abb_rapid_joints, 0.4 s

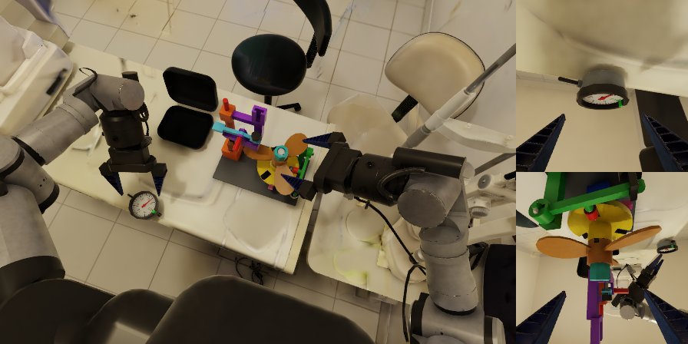R joints -41 -40 13 -108 -83 72 56, 416 -14 208, 21 76 -61, -97 25 -2, 102. L joints -54 69 -55 -66 102 108 63, 243 373 74, -57 -17 -80, 29 -96 0, 103. Camera 163 0 786, 32 10 -94, 31 -95 0
T_ROB_R: MoveAbsJ [-40.7,-40.3,13.5,-108.0,-83.3,72.4,56.3], vmax, fine, tool0;
T_ROB_R: g_MoveTo 102.3;
T_ROB_L: MoveAbsJ [-54.2,69.5,-55.4,-66.3,102.3,108.3,63.4], vmax, fine, tool0;
T_ROB_L: g_MoveTo 102.9;

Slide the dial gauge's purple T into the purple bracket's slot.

T_ROB_R: g_MoveTo 103.1;
T_ROB_L: MoveAbsJ [-51.9,72.0,-62.1,-72.3,106.0,100.0,62.5], vmax, fine, tool0;
T_ROB_L: g_MoveTo 103.4;
